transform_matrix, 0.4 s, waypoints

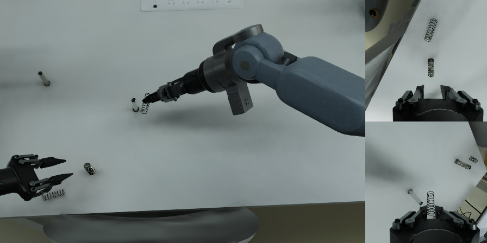R 534 102 111, 5 75 -66, -57 56 60, 15. L 377 284 111, 35 -61 -71, 87 50 0, 34. Camera 135 40 968, 37 -2 -93, -4 -100 0
right matrix: -0.820 -0.569 0.053 0.534 -0.342 0.563 0.752 0.102 -0.459 0.599 -0.657 0.111; gripper: 0.015
left matrix: -0.356 0.867 0.349 0.377 0.613 0.499 -0.612 0.284 -0.705 -0.004 -0.709 0.111; gripper: 0.034

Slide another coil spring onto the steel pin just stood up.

right matrix: -0.611 -0.790 0.050 0.546 -0.509 0.440 0.740 0.122 -0.606 0.427 -0.671 0.111; gripper: 0.000
left matrix: -0.357 0.865 0.354 0.377 0.610 0.503 -0.613 0.285 -0.707 -0.003 -0.707 0.110
